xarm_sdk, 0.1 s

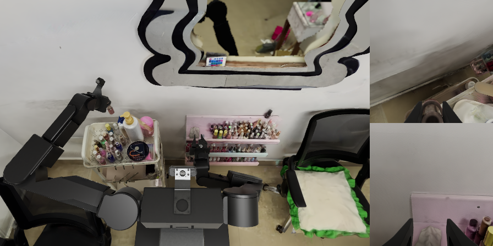R 399 -77 178, 100 6 -4, 6 -100 -2, 31. L 474 357 367, 59 -24 -77, -37 -93 1, 17. Camera -171 -1 1218, 53 -1 -85, 1 -100 1
right.set_servo_cartesian([398.9, -77.3, 177.9, -158.9, -87.5, -17.6])
right.set_gripper_position(260)
left.set_servo_cartesian([473.6, 356.6, 367.2, 179.2, -39.6, -21.2])
left.set_gripper_position(148)

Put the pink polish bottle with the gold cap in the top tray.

right.set_servo_cartesian([387.3, -87.4, 126.0, -177.6, -83.0, -15.2])
right.set_gripper_position(257)
left.set_servo_cartesian([445.8, 379.7, 363.4, 180.1, -39.9, -7.1])
left.set_gripper_position(19)
